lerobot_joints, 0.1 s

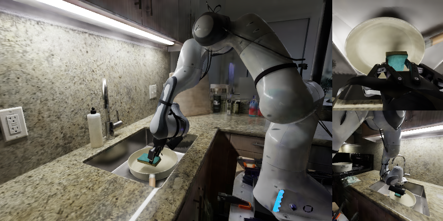R joints -25 36 14 -136 16 189 -31, 541 -121 -87, 31 -1 -95, -1 100 -1, 62. Camera 122 563 384, 43 -87 -23, -90 -44 -1
{"j1.pos": -25.1, "j2.pos": 35.7, "j3.pos": 13.9, "j4.pos": -135.5, "j5.pos": 15.9, "j6.pos": 189.4, "j7.pos": -30.8, "grip.pos": 69}

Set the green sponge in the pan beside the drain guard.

{"j1.pos": -26.9, "j2.pos": 42.8, "j3.pos": 15.3, "j4.pos": -133.0, "j5.pos": 14.9, "j6.pos": 193.8, "j7.pos": -31.5, "grip.pos": 24}
